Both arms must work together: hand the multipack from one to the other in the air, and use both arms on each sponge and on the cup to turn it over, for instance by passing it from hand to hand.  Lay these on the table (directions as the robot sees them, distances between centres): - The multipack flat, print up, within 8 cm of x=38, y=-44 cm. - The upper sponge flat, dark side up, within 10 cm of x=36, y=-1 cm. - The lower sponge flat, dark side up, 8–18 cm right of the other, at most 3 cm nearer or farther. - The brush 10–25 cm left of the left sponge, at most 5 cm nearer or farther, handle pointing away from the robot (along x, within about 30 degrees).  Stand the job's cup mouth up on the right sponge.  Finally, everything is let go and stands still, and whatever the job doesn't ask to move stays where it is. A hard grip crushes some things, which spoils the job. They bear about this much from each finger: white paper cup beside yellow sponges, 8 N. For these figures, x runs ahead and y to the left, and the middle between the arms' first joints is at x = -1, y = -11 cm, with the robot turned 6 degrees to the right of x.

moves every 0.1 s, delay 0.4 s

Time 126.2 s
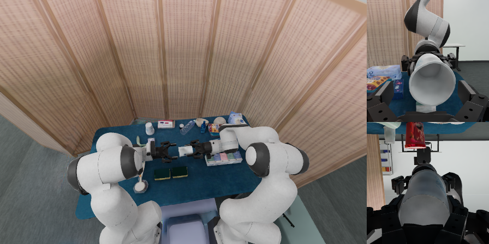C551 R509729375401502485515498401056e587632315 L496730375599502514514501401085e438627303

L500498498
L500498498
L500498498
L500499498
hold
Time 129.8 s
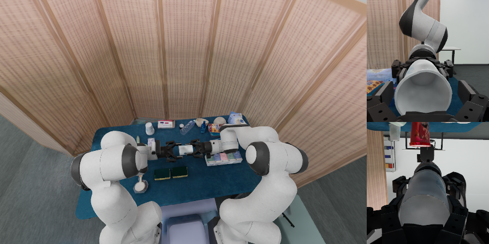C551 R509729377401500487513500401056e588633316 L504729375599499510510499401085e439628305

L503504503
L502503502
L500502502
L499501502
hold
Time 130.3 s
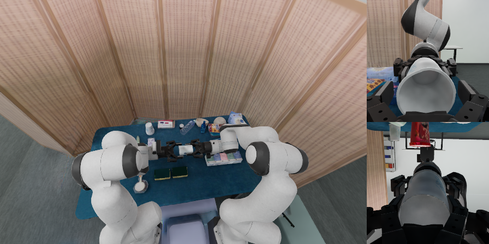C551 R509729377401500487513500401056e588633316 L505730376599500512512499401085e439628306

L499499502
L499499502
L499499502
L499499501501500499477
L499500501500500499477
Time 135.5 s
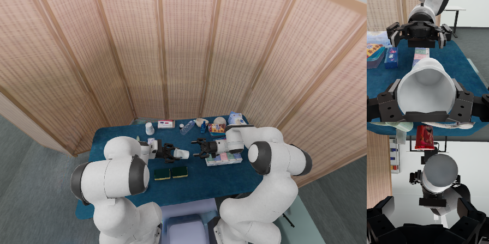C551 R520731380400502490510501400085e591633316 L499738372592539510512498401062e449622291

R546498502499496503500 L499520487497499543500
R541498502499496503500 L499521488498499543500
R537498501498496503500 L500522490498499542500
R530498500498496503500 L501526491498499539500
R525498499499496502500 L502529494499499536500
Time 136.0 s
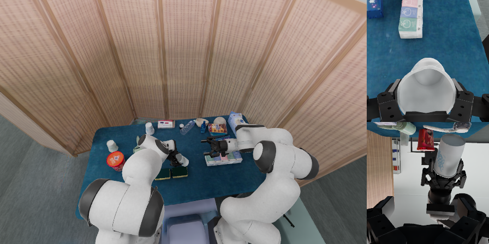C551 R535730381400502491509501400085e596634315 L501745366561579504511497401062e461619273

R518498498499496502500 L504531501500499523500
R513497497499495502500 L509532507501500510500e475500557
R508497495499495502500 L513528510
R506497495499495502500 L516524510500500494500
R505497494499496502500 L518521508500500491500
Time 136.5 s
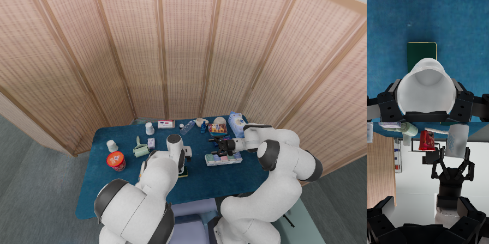C551 R549730383400502491509501400085e601636315 L498755358504600499512498401062e469621270

R504497494498496502500 L520517506500500491500
R504497494498496502500 L521511505500500492500
R504497494499496502500 L519506505500501493500
R504498496499497502500 L517501506501501494500
R503499498 L515499508502501495500
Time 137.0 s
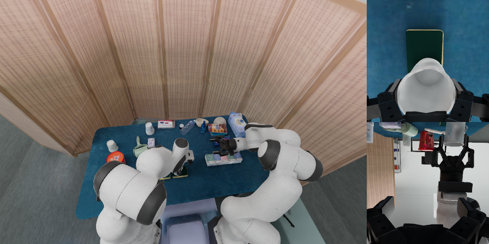C551 R551730384400502491509501400085e602637316 L496765359494600500513501401062e463621284

L514498508502501495500
L514498508502501495500
L513498507501501495500
L510499505500500497500
L506499503
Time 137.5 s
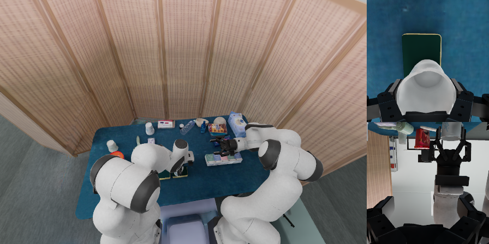C551 R552730383401500488512500401085e603637316 L497767358496600499513499401062e458622290

L502500501
hold
L497500499
L497500500
L497500499
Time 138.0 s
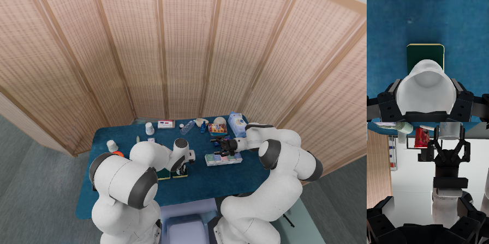C551 R552730383401499487513500401085e604638317 L501767360500600500513500401062e456622292

L498500499
L498500499
L498500499
L498500499
L498500499
L498500499
L498500499
L498500499
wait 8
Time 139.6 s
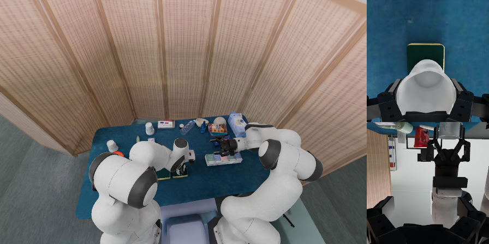C551 R552730383401499487513500401085e603638317 L501767360500600500513500401062e456622292

L501500500500501500523
L501500500500501500523
L501500500500500500520
L501500500500500500511
hold
hold
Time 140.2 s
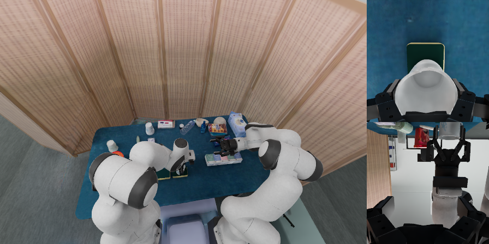C551 R552729383401500487513500401085e603638317 L500767360500600500513500401065e456622292

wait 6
L500495500
L500490500
L500483500
L499478501
L496468502502502501500
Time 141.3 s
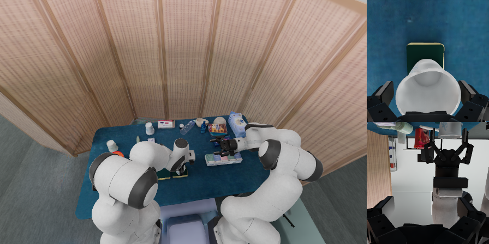C551 R552730382401500487513500401085e603638317 L501767360500600500513500401085e457622291

L494459502502502502500
L486449501503503502500
L479442501503503502500
L478450500503502501500
L481460499503502500500
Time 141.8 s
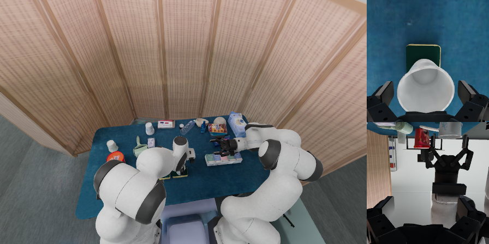C551 R552730382401500487513500401085e603638316 L501761359502600497515497401085e464621282

L488477497
L494490496
L497499496
L498503496
L498504496
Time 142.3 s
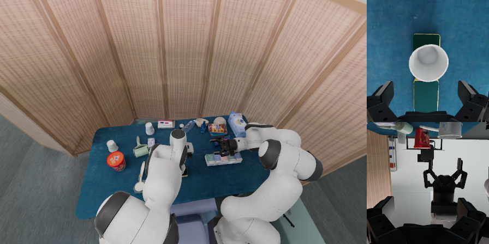C551 R552730382401500487513500401085e603638316 L496744360499600500514500401085e473622261

L498504496
L497504497
L497502498
L498501500
hold
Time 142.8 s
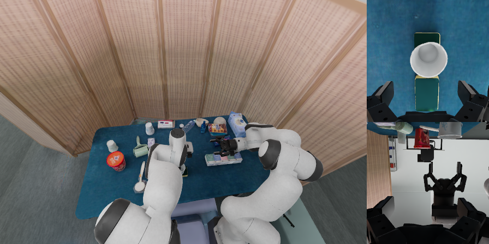C551 R552730382401500487513500401085e603638316 L495742360500600501513501401085e474623257

L499499502
hold
hold
hold
hold
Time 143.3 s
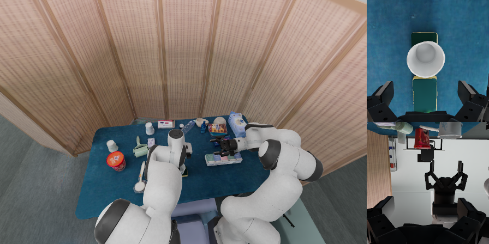C551 R552730382401500487513500401085e603638316 L495743359501600500512500401085e474623257

hold
hold
hold
hold
hold
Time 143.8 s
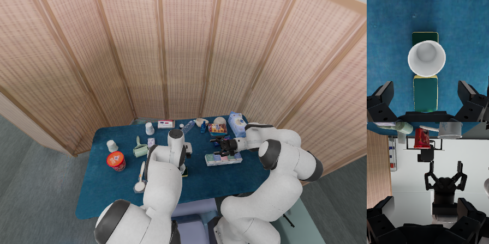C551 R552730382401500487513500401085e603638316 L494743359501600500512500401085e474623257

hold
hold
hold
hold
hold
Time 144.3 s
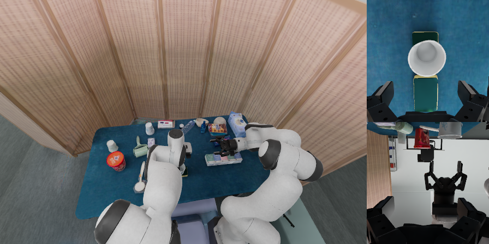C551 R552730382401500487513500401085e603638316 L494743359501600500513500401085e474623257

hold
hold
hold
hold
hold
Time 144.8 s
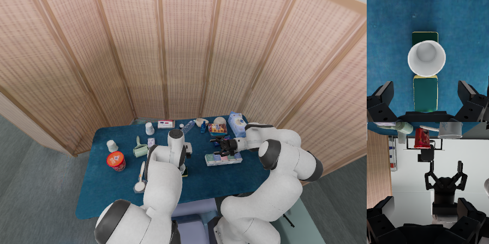C551 R552730383401500487513500401085e603638316 L494743359501600500512500401085e474623257

done
